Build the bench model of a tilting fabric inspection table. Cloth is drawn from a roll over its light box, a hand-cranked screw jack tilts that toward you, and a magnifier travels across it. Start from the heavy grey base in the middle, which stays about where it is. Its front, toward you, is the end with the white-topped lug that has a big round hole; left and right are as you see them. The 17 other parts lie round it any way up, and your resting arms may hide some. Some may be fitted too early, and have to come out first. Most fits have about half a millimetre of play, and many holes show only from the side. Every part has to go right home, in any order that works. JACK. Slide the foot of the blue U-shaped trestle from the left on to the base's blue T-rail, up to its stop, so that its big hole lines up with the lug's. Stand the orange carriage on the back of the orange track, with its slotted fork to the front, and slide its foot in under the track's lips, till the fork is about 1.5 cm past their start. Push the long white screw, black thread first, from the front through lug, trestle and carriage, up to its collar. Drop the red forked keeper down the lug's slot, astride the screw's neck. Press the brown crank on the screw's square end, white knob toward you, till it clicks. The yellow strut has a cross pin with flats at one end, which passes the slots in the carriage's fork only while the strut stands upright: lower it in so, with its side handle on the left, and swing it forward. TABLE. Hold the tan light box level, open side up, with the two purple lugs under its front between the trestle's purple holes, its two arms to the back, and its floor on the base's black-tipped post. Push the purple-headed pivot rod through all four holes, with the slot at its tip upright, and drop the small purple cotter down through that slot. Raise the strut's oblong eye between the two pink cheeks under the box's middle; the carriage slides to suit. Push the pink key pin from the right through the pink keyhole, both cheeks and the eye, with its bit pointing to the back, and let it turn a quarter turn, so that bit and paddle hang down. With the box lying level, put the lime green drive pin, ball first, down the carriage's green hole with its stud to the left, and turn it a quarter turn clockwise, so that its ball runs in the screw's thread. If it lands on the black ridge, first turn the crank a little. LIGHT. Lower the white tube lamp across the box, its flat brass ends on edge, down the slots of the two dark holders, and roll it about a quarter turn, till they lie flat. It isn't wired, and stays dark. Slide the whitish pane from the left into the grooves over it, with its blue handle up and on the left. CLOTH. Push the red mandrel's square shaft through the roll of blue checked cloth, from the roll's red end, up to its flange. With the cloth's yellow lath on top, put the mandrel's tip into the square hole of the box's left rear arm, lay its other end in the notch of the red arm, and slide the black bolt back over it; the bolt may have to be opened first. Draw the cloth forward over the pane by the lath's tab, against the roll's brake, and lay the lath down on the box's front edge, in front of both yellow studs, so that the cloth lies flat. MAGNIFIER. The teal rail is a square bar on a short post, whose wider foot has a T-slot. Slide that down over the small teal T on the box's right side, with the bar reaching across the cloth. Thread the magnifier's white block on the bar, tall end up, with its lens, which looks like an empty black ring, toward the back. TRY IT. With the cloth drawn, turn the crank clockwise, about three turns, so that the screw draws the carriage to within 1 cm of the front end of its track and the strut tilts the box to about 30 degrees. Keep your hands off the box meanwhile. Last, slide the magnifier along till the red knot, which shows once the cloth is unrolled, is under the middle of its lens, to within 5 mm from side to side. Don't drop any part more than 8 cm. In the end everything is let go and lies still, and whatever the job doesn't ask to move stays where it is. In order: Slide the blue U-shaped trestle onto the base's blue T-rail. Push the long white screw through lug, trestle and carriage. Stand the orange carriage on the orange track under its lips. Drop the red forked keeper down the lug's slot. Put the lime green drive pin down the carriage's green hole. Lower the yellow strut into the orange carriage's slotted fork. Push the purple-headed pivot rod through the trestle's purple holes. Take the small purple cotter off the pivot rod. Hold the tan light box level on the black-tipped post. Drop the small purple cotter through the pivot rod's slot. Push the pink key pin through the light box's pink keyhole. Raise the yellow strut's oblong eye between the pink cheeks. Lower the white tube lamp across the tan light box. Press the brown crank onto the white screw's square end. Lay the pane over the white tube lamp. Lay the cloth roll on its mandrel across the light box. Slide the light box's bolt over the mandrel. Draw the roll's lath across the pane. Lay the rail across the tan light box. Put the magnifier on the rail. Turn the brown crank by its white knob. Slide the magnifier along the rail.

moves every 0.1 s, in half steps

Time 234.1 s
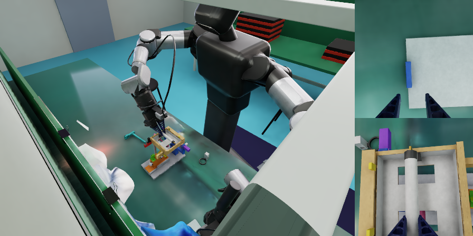C540 R484672421546583469428514432013e463587501 L527702309464590476448501585029e596599353

L495504490502496501500
L494504491
L495504490500496500500
L495504490
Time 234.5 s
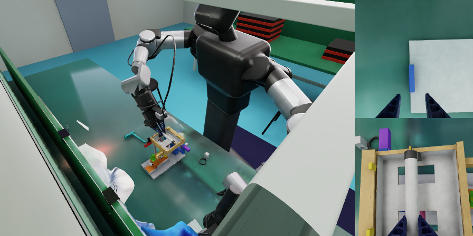C540 R484672421546583469428514432013e463587501 L526703307465591476446501584029e594601353

L495502492502498501500
L498500496
L498498496
hold
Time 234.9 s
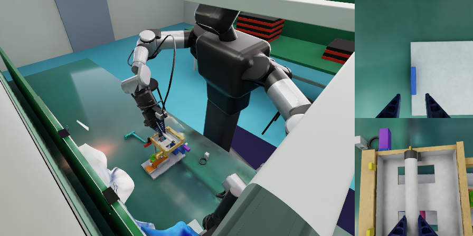C540 R484672421546583469428514432013e463587501 L526703307464591477445500584029e593602353

hold
L492514495
L488528492
L489528495
L493512493
